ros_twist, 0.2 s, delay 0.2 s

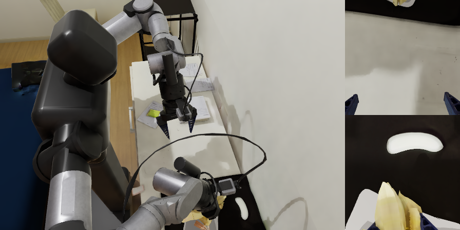R 410 -340 61, 56 2 -83, 5 -100 1, 33. L 319 -88 148, 9 -53 -85, -99 -17 0, 87. Camera 222 -541 879, 9 60 -80, 99 -15 0

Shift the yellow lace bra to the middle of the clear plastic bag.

right_twist: {linear: {x: -0.002, y: 0.003, z: 0.000}, angular: {x: 0.00, y: 0.00, z: 0.00}}
right_gripper: {position: 0.000}
left_twist: {linear: {x: 0.000, y: 0.000, z: 0.000}, angular: {x: 0.00, y: 0.00, z: 0.00}}
left_gripper: {position: 0.088}
